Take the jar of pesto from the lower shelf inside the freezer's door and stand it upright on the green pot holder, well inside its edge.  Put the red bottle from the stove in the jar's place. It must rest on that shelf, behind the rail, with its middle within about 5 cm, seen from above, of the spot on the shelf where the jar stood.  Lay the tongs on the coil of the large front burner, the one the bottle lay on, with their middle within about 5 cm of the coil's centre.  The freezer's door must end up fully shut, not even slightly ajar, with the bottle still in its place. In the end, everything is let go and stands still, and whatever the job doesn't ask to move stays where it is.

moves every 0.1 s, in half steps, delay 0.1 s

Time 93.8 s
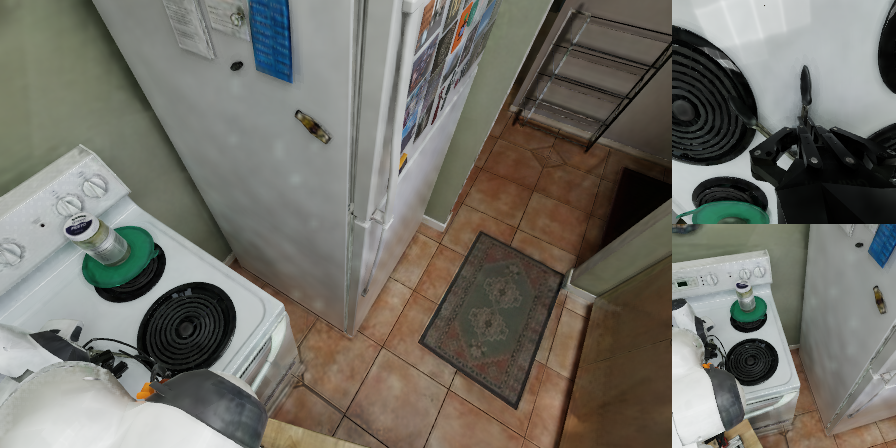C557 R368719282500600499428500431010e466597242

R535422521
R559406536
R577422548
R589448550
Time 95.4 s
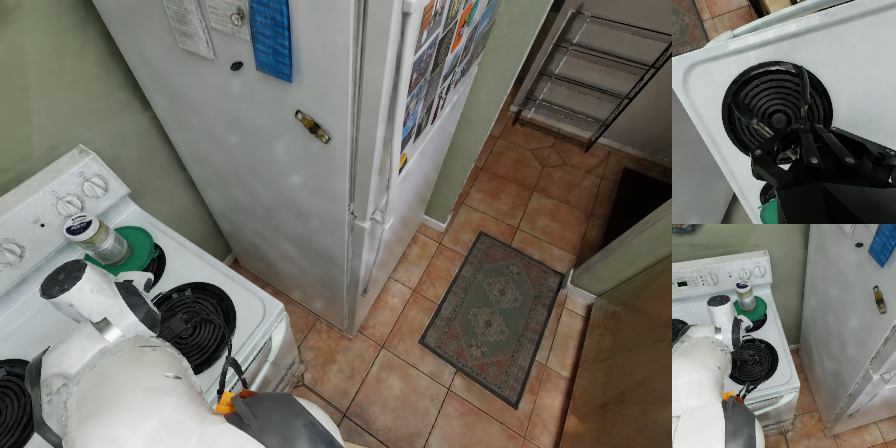C557 R403710303503600498427501432009e483589237

R505518509505496507491
R499516507503496505491
R498514509503494505491
R497514510503494505491
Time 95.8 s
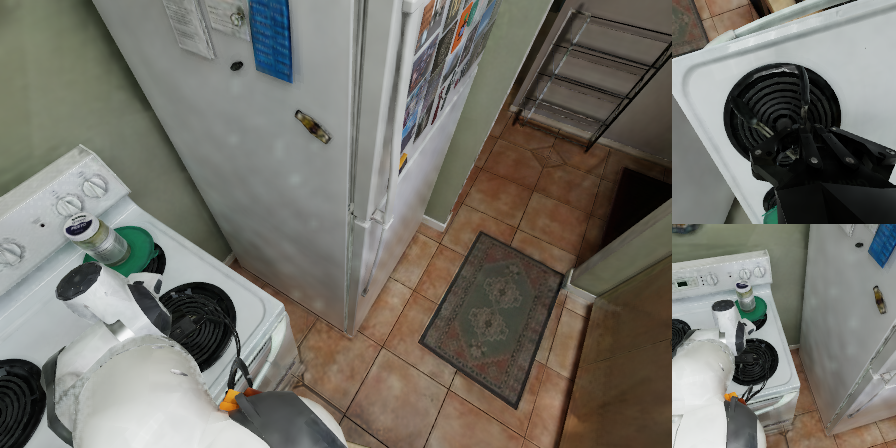C557 R405713304503600498426501432009e483589237

R497516513503496505491
R496518515503496505491
R494514513503496505491
R491508514503496505491
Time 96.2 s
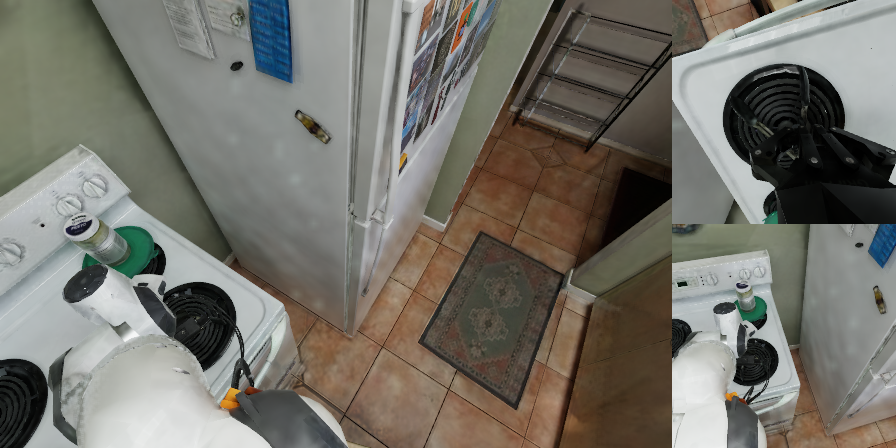C557 R406715304502600498426501432009e483589238

R491506511502496504491
R491506511502496504491
R491506511502496504491
R491506511502496504491
R491508508503496503491
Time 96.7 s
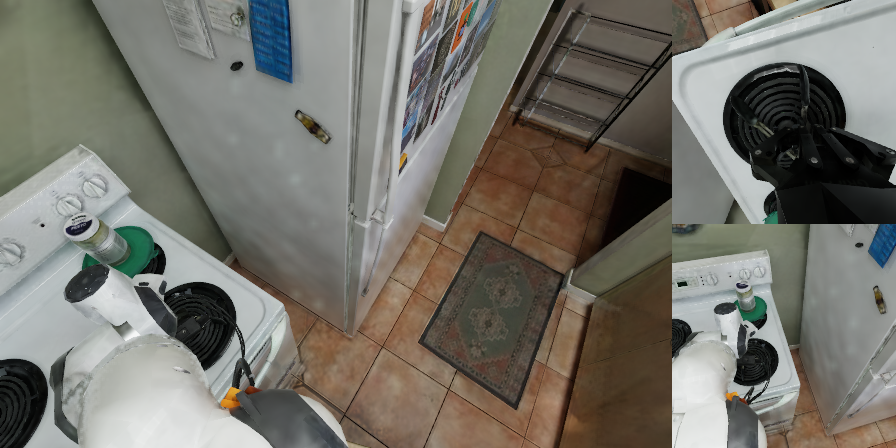C557 R406715305502600499427500432009e483589238

R492508506
R493508502
R494506501
R494506498
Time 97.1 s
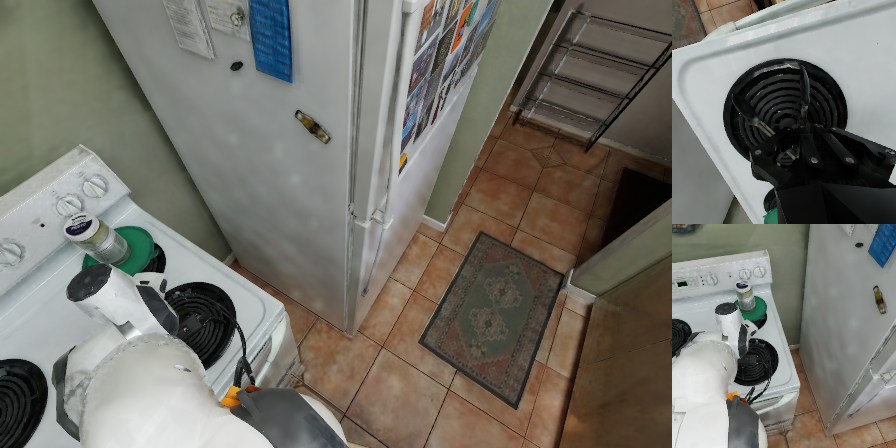C557 R406715306501600500427500431009e483589238

R494506498
R494506498
R494506498
R494506498
R494506498
R494506498
R494506498
R494506498
R494506498500498500526
R494506498500498500526
R495504496500498500525
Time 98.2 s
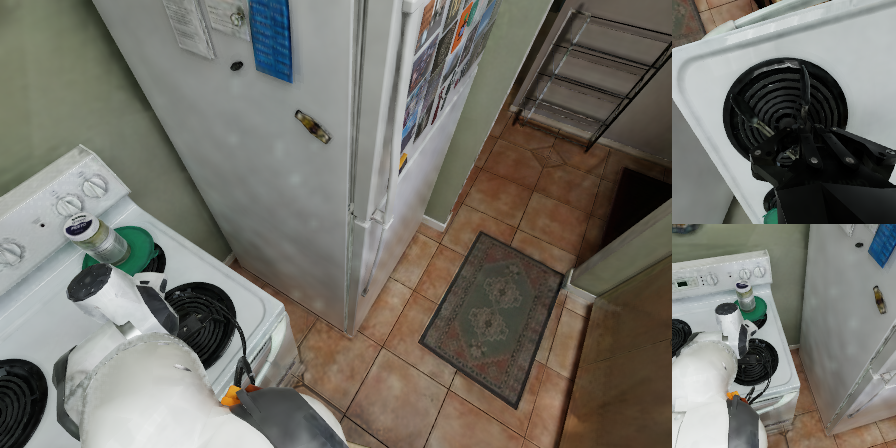C557 R406716306500600500428500431014e483589238

R500498497500500500516
R503488500500502500506
R504484501
R504484501
